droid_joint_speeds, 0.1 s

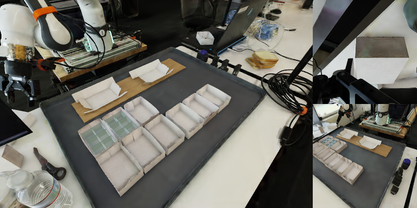R joints -88 32 29 -148 11 213 -24, 279 -479 48, 34 -46 -82, 81 59 1, 88. Camera 919 -362 469, -52 47 -72, 66 75 1

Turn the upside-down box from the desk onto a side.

[0.01, 0.01, 0.00, 0.00, 0.01, 0.01, 0.00, 0.00]
